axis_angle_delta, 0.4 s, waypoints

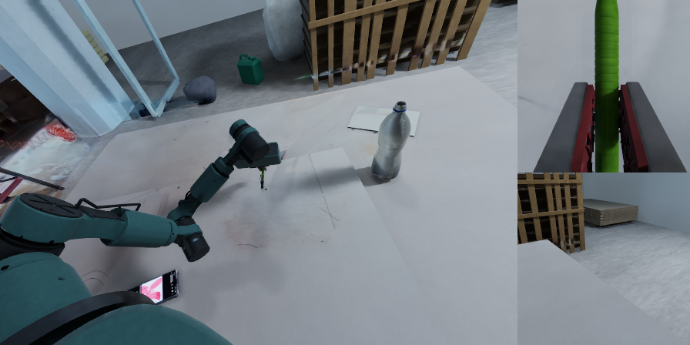R 560 -413 315, 100 0 2, 0 -100 -1, 86. L 677 449 68, 31 21 -93, 53 -85 -1, 9. Base. Head 37 52. Camera 296 28 647, 44 53 -72, 56 -79 -23

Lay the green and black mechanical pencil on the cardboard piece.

right rotation: 0.49 0.80 0.35 0.1
left position: 1.4 14.0 -3.9; rotation: 0.01 0.38 -0.93 12.4; gripper: 0.0
base: 0.0 0.0 0.0
head: -0.1 -0.1
